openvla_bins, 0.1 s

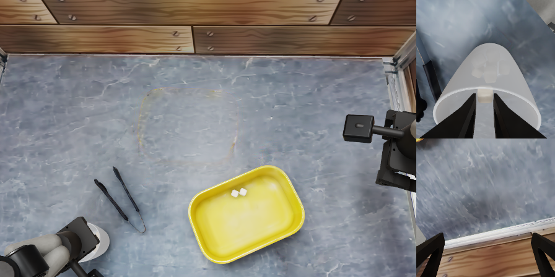R 332 39 580, 3 34 94, 31 -90 32, 89. L -268 221 675, -1 18 98, -79 61 -12, 18. Camera 777, -3 -33 -94

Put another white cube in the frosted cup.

128 128 128 128 128 128 253 128 128 128 128 128 128 83
